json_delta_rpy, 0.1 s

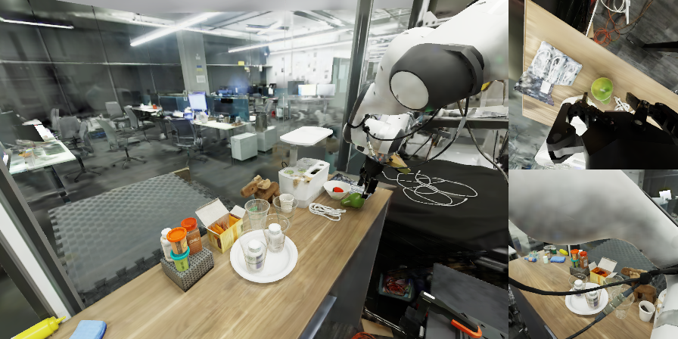R 480 -480 79, 19 -1 -98, -48 87 -10, 82. Camera 267 383 541, 64 -66 -40, -73 -68 -5

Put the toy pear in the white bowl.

{"arm": {"position": {"x": 2.0, "y": -0.8, "z": -5.7}}}
